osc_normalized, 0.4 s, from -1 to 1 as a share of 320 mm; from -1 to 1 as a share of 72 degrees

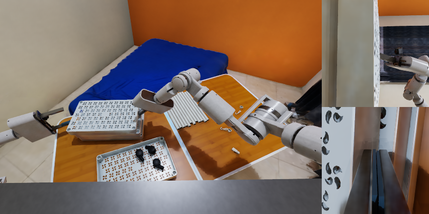R 495 101 97, 23 53 -81, 8 -84 -53, 0. L 467 466 109, 48 -87 -4, 0 -5 100, 94. Base. Camera 61 0 668, 64 -1 -77, -1 -100 0

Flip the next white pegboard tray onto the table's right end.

[-0.006, 0.069, -0.004, -0.001, 0.001, 0.003, 1.00, 0.026, -0.054, -0.018, 0.000, 0.002, 0.000, -0.99, 0.000, 0.000, 0.000]
